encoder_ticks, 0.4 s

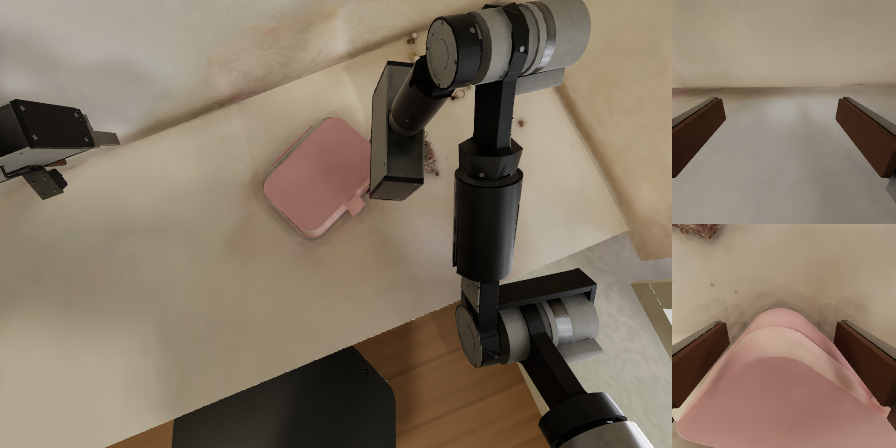R joints 140 -102 -95 -81 6 130 108, 478 -180 30, 0 15 -99, -100 2 0, 67. L joints 31 91 114 101 -24 -134 -57, 467 203 121, 35 -5 -94, -29 94 -16, 73. Camera 281 -143 620, 18 3 -98, 2 -100 -3
3641,886,966,1128,2111,3522,3273,67,2395,3083,3349,3203,1774,518,1402,73

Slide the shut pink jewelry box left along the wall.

3640,874,944,1132,2119,3517,3300,66,2395,3083,3349,3203,1774,518,1402,74
